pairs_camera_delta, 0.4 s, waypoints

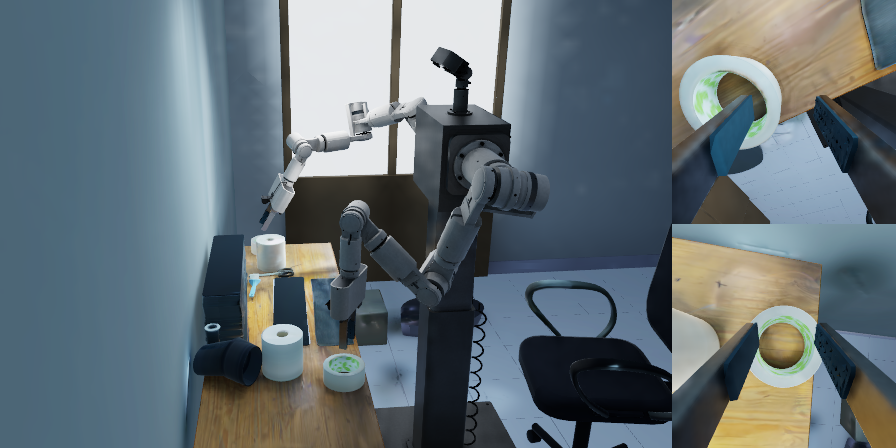R -268 -1 2383, -49 82 29, -21 -44 87, 45. L 29 295 1651, -3 94 33, 36 -30 88, 48. Camera 928, 0 -94 -34

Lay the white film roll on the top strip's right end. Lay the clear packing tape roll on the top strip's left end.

R: position x=-6 y=+17 z=+63 rotation rx=-5.8 ry=+6.2 rz=+0.1 grip=-1 | L: position x=+7 y=+16 z=-15 rotation rx=+1.2 ry=-1.9 rz=-2.1 grip=-3
